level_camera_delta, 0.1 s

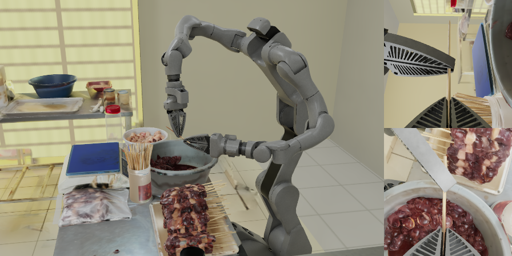R -59 633 1650, 8 98 -16, -88 -1 -47, 2. L -23 637 1585, -93 1 36, 0 100 -1, 2. Camera 905, 0 34 94, 100 0 0

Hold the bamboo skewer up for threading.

R500500500500500500498 L500500500500500500498
